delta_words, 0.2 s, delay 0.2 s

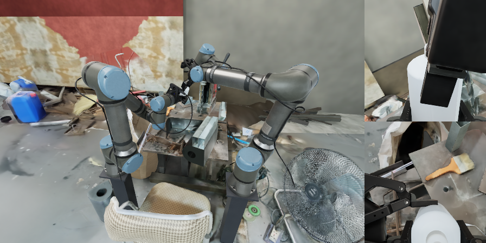R 21 469 1100, -39 86 32, 58 -4 81, 51. L 8 512 1106, 49 20 85, 79 32 -52, 50. Camera 906, 0 55 83, 100 0 0

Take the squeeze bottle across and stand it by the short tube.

R right 0 tipaway 0 open 17 L right 0 close 40
